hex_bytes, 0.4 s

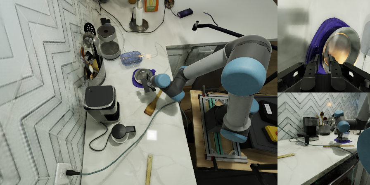R 77 922 560, -21 86 47, -35 -51 78, 20. Camera 962, 1 89 46, 100 -1 0

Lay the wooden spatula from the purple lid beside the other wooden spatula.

8028247DD800800800C5A
